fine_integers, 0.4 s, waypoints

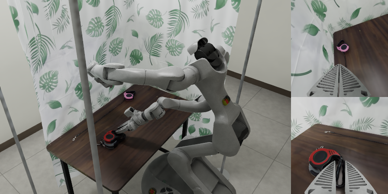R 404 259 69, 71 24 -66, 33 -94 1, 26. L 629 67 226, 21 -61 -76, -94 8 -32, 0. Camera -562 1275 1283, 49 -66 -56, -81 -59 0
40358,25889,6887,-27113,-4737,-12289,2647,62906,6738,22566,17480,-21124,9409,0

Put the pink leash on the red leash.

36511,24524,13203,-25712,-6382,-12826,4088,62893,6739,22562,17481,-21118,9406,0
